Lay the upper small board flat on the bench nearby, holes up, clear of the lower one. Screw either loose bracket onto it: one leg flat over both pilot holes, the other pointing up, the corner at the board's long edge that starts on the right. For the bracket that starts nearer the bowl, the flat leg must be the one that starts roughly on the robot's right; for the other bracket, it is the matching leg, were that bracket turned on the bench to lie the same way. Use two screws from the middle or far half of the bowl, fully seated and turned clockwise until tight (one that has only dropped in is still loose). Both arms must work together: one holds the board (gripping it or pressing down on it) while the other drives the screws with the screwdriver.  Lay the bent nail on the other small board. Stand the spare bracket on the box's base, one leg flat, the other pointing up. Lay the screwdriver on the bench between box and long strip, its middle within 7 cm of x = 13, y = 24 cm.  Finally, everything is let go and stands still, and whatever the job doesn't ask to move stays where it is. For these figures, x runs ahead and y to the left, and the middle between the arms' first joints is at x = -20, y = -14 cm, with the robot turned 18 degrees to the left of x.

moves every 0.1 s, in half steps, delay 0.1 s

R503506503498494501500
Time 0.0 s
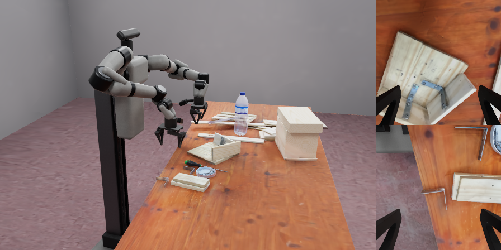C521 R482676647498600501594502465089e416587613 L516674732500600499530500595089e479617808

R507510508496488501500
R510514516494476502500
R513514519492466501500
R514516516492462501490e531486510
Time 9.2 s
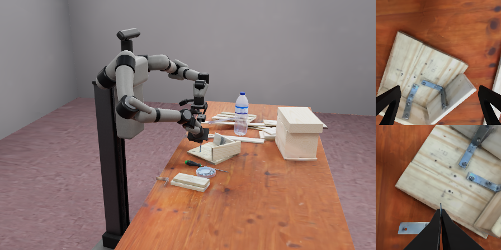C521 R520690693522573565595500468001e438621620 L516674732500600499530500595089e479617808

R512498517523530492499
R510500518522530490499
R512500515521528488499
R511502513521528486499
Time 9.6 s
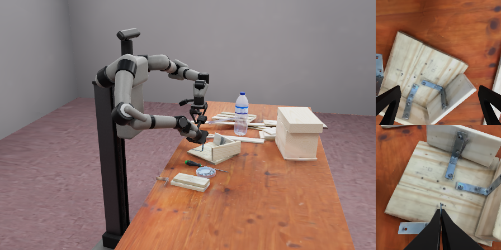C521 R523691697541561568586500449001e433629621 L516674732500600499530500595089e479617808

R511502513521530486499
R507506513519526487499
R507508513517522488499
R510506509511518490499
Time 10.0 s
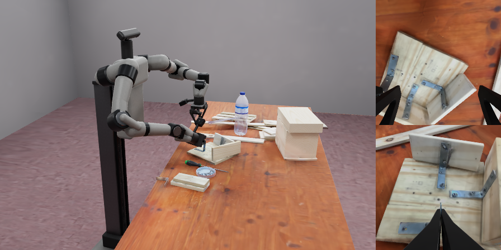C521 R524693699558548566574501433001e428636624 L516674732500600499530500595089e479617808

R509504507506510494499
R510500503502504495499
R513498500502502495499
R510500503502502495499
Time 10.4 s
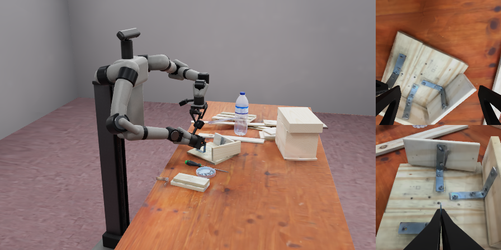C521 R525695700563544564571501430001e426640626 L516674732500600499530500595089e479617808

R506500504
R506500504
R507496502
R507492502
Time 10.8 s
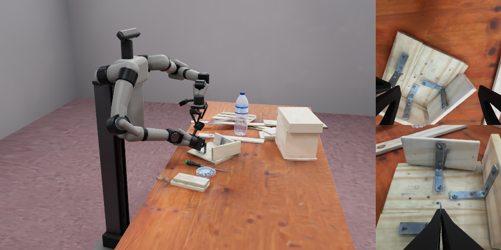C521 R525697700563544564571502429001e426641627 L516674732500600499530500595089e479617808

R506490500
R506490500
R506490500
R506490500
R504492501
R503494501
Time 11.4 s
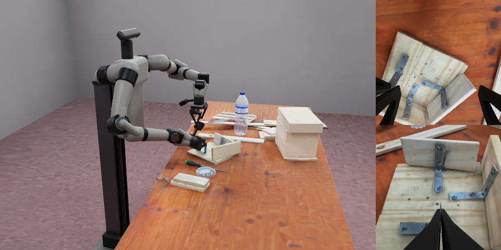C521 R525696700563544564571501429001e426642627 L516674732500600499530500595089e479617808

R503496501
hold
R502502499
R500508500
R500508500
R498510501
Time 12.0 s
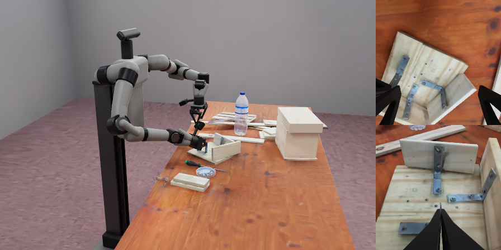C521 R526696700564543564571500429001e426642627 L516674732500600499530500595089e479617808

R498512501
R498512501
R496508501500500500526
R497504503502500499526
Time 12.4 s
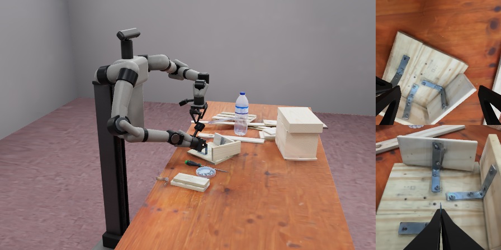C521 R526698700565543563570500429007e426642628 L516674732500600499530500595089e479617808

R497502503503500501519
R498504501
R497504499
R498504501
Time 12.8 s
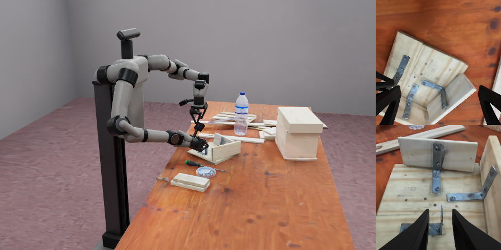C521 R526698700565542564570500429026e426643628 L516674732500600499530500595089e479617808

R498504501
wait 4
R494480496
R490460489
R482428473
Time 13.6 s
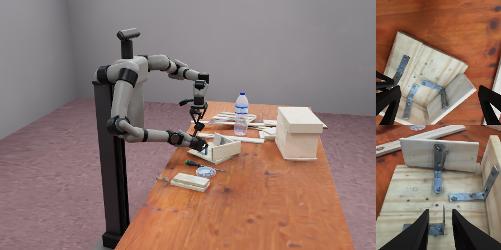C521 R525694701564541565571502429026e425640626 L516674732500600499530500595089e479617808

R480410454
R478410444490494501500
R478422438487486505500
R480434439484476508506
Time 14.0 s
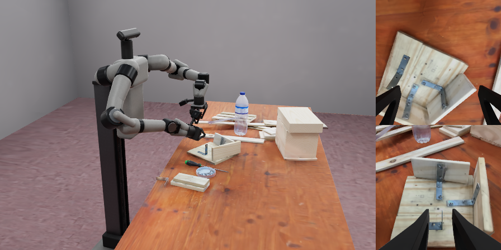C521 R521679694561543567573502432026e422629618 L516674732500600499530500595089e479617808

R482446445481470511506
R484456448481468511510
R488458447480468509508
R486464443479468507511
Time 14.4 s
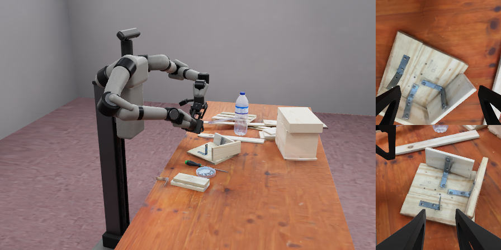C521 R517667684538556574588502453037e422611612 L516674732500600499530500595089e479617808

R489470438479468505508
R488478436479470505511
R489478440478470504508
R490480442477468502512
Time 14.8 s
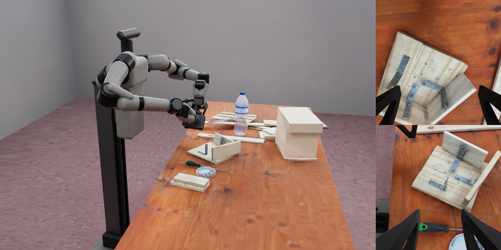C521 R514663675520566573596502472048e423603611 L516674732500600499530500595089e479617808

R491484439477468502508
R491490439479468501511
R491494444478466499508
R492498448480466497512
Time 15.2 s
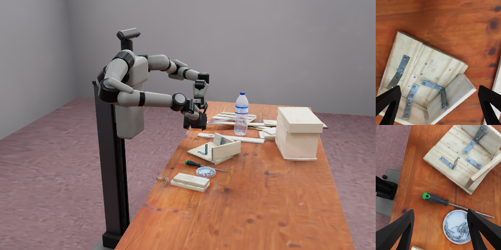C521 R510661661500577563600502498063e424599611 L516674732500600499530500595089e479617808

R495500449480466497508
R494508447480468497512
R495512449479468495508
R493516451481466494511
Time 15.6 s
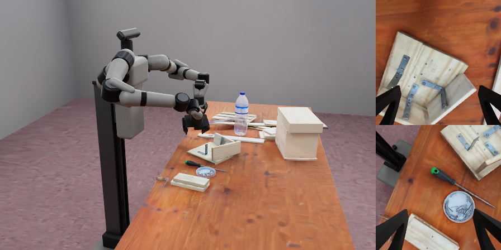C521 R509662652489584553598501519075e426599611 L516674732500600499530500595089e479617808

R494518453481466494508
R495524455482466491510
R495530457482466491506e517494507
R495536457482468491500e519492506
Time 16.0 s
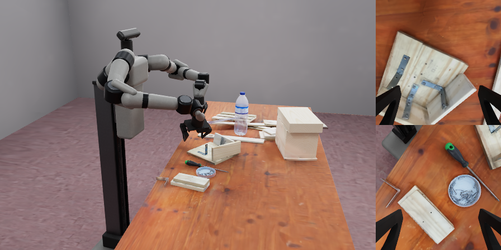C521 R507667640482592536589500545088e429600612 L516674732500600499530500595089e479617808

R497536461481468490500
R503536467484466484500
R504542469486466484500
R499552473486468486500e513510506
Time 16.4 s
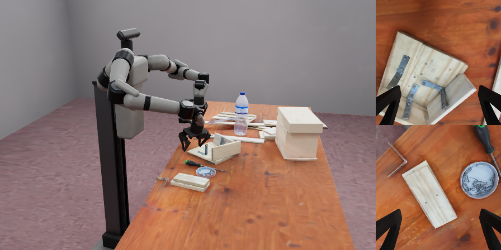C521 R507674633483596520577501564088e432601613 L516674732500600499530500595089e479617808

R496558478489468487500e513512506
R498558482489466487500
R504554486490470484500
R501538496497482491500
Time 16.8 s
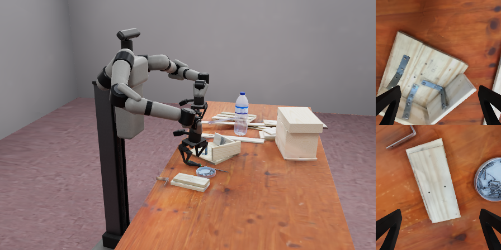C521 R507686627491599506558501581088e434606614 L516674732500600499530500595089e479617808

R494536502498484494500
R504530501497482491500
R504528499497484491500
R500528506500486494500
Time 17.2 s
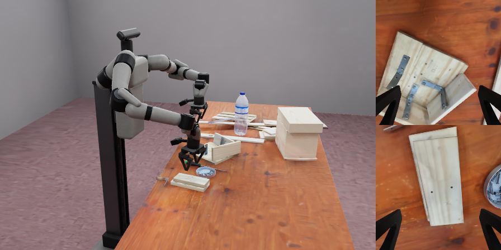C521 R506693625494600501550502587088e433610614 L516674732500600499530500595089e479617808

R498522507500488494500
R502510506501494496500
R501508504501496497500
R502508499499494496500
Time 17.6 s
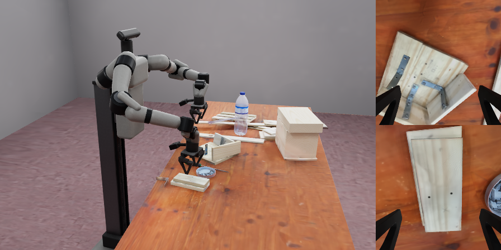C521 R506696626497600501546501589088e433613614 L516674732500600499530500595089e479617808

R501510504501492496500
R498512505501494497500
R501510504501494497500
R504508505501494496500
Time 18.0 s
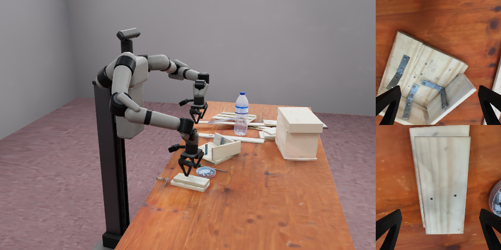C521 R506698625498600499543501590088e432614615 L516674732500600499530500595089e479617808

R502506506
R499502504
hold
hold
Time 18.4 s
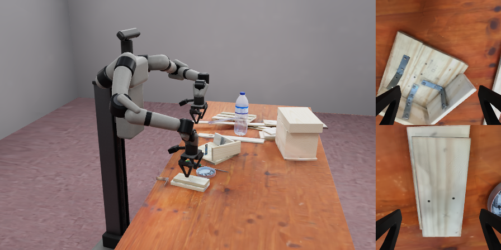C521 R506700626499600500541501591088e432615615 L516674732500600499530500595089e479617808

hold
hold
hold
L501502497e501502497
L505504485495496504500e506508494
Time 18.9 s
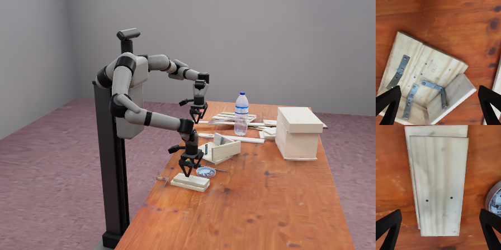C521 R506699626500600500540500591088e432615615 L516674732500600500531500595089e479617808

L512508468489490506500e512514485
L517512452486486507500e517522477
L516516433484486510500e524526466
L514518414482488510500e533526454
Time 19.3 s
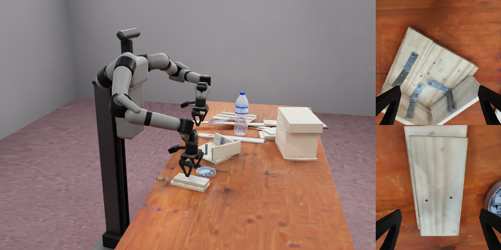C521 R506699626500600500540500591088e432615615 L518678724494600492523509597089e482620803

L509520399482490510500e538524446
L499520390485494512500e543520436
L490524383491498510500e546514426
L481528381493502505500e548504419
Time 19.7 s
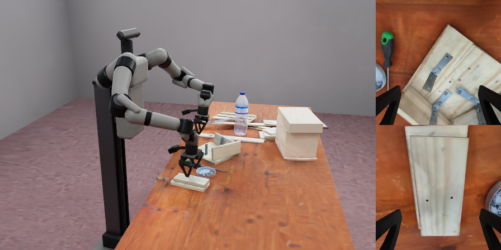C521 R506699626500600500540500591088e432615615 L517684707486598485517517597089e488624793

L474528384497508499500e546494416
L470532398502512495500e543486413
L470532411506514492500e539480412
L476532428508516487500e532474417
